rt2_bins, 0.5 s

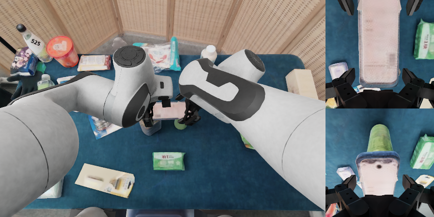R 420 -53 165, -6 48 -88, -99 -12 1, 85. L 410 54 167, 1 -7 -100, -99 -12 0, 85. Camera 146 -6 839, 38 2 -92, 5 -100 0

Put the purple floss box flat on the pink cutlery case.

0 129 100 171 114 126 126 0 138 134 174 129 128 132 0
